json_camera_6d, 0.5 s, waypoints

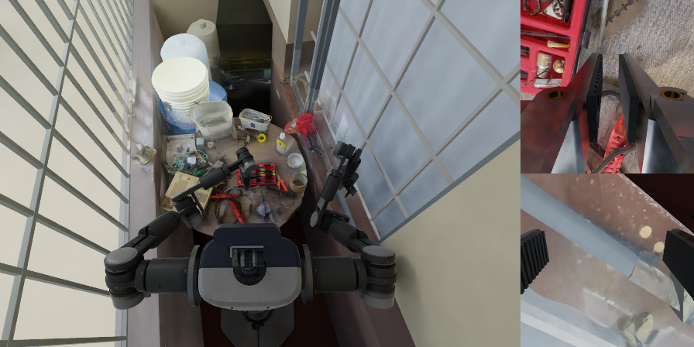R 401 89 1391, 4 48 87, -74 -57 35, 74. L -76 76 1483, 1 50 87, 32 82 -47, 11. Camera 1369, -1 -50 -87
{"right": {"position": [0.401, 0.089, 1.391], "rotation": [-0.670, 0.661, -0.337, -0.741, -0.573, 0.349], "gripper": 0.074}, "left": {"position": [-0.076, 0.076, 1.483], "rotation": [0.949, -0.277, 0.151, 0.315, 0.823, -0.472], "gripper": 0.011}}

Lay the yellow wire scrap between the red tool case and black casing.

{"right": {"position": [0.401, 0.089, 1.391], "rotation": [-0.670, 0.662, -0.337, -0.742, -0.573, 0.349], "gripper": 0.074}, "left": {"position": [-0.111, 0.051, 1.498], "rotation": [0.972, -0.207, 0.108, 0.234, 0.843, -0.485], "gripper": 0.009}}
